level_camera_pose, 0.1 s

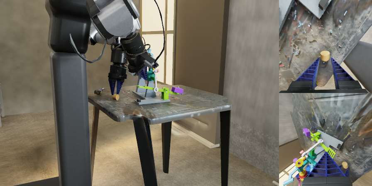R 28 193 1178, 36 83 43, -69 54 -48, 0. L -126 290 1289, -7 98 -18, -50 -20 -84, 41. Camera 325, 0 22 98, 100 0 0
R507548545536583543431554452000 L468572572493598482450480416041

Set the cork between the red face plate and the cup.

L468574572492598482450480415041
